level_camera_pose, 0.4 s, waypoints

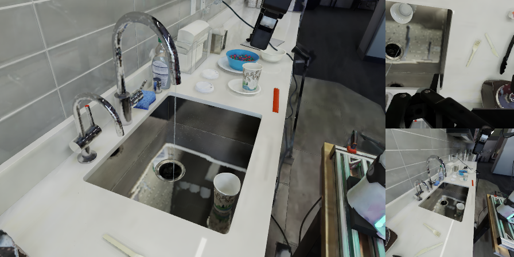R 99 111 360, -20 98 -8, -24 -12 -96, 88. Camera 708, 4 60 80, 100 -7 0
R525528340480598492476488404088

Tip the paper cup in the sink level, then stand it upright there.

R527538348480598492476488404082
